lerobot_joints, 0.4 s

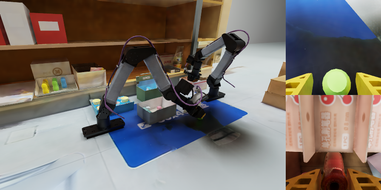R joints 2 68 35 -44 0 -1, 209 -394 57, 22 1 -98, 5 -100 0, 25. L joints -106 119 58 28 3 2, -154 -95 42, -29 -79 -55, -94 34 1, 44. Camera -624 524 449, 81 -44 -39, -48 -88 0
{"right_j1.pos": 1.7, "right_j2.pos": 67.7, "right_j3.pos": 34.5, "right_j4.pos": -44.3, "right_j5.pos": -0.3, "right_j6.pos": -1.0, "right_grip.pos": 26, "left_j1.pos": -106.0, "left_j2.pos": 119.3, "left_j3.pos": 57.9, "left_j4.pos": 28.2, "left_j5.pos": 3.2, "left_j6.pos": 1.6, "left_grip.pos": 48}

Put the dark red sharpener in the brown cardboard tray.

{"right_j1.pos": 1.6, "right_j2.pos": 67.4, "right_j3.pos": 33.8, "right_j4.pos": -43.2, "right_j5.pos": -0.2, "right_j6.pos": -0.9, "right_grip.pos": 24, "left_j1.pos": -106.0, "left_j2.pos": 119.4, "left_j3.pos": 58.1, "left_j4.pos": 28.2, "left_j5.pos": 3.2, "left_j6.pos": 1.6, "left_grip.pos": 44}
